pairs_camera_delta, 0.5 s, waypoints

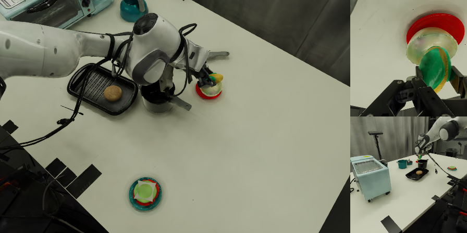R 122 -129 920, 57 29 77, -15 -88 44, 42. Camera 845, -1 -45 -89

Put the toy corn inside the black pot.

position x=-158 y=+6 z=-71 rotation rx=-2.3 ry=-18.0 rz=+15.7 grip=-40
